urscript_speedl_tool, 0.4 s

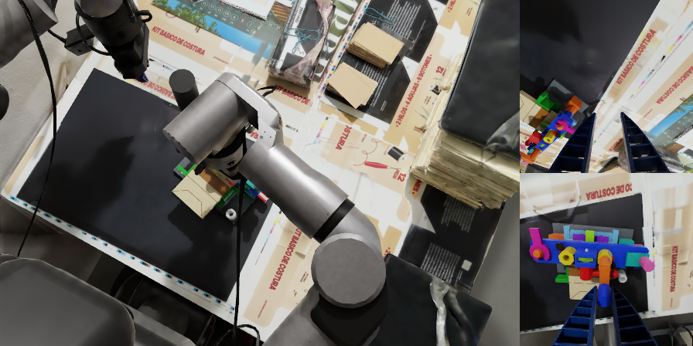R -71 795 182, -1 100 0, 81 1 -59, 18. L -240 783 395, 6 100 -7, -6 7 100, 32. Camera 971, 0 98 22, 100 0 0

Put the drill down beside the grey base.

speedl(in_tool([0.025, -0.002, 0.017, 0.01, 0.02, -0.01]), a=5) # right
rq_move(175) # right
speedl(in_tool([0.000, 0.000, 0.000, 0.00, 0.00, 0.00]), a=5) # left
rq_move(174) # left
